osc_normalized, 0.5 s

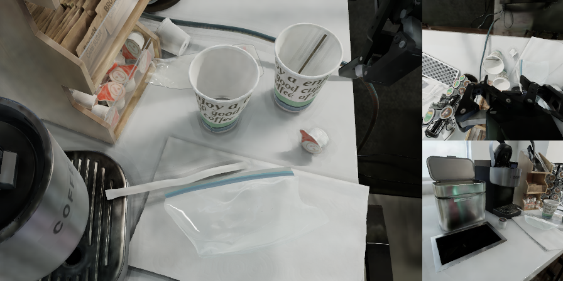R 419 -158 196, 29 -20 -93, 1 98 -21, 87. Camera 543 156 550, 2 -45 -89, -100 -7 1

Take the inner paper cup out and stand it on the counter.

[-0.004, 0.000, 0.005, 0.000, 0.000, 0.000, -1.00]
